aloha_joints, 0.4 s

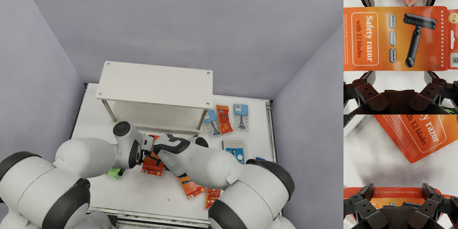R joints 32 15 12 -144 83 167 11, 356 13 63, 5 43 -90, -100 7 -2, 85. L joints -18 5 -9 -157 -30 164 52, 364 131 72, 1 -17 -99, -100 8 -2, 85. Camera 69 -17 1177, 43 2 -90, 10 -100 2
[-0.310, 0.080, -0.150, -2.742, -0.528, 2.868, 0.916, 1.00, 0.558, 0.257, 0.201, -2.515, 1.451, 2.911, 0.193, 1.00]

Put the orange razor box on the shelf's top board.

[-0.343, 0.030, -0.172, -2.747, -0.493, 2.808, 0.836, 1.00, 0.576, 0.183, 0.210, -2.537, 1.380, 2.854, 0.303, 1.00]
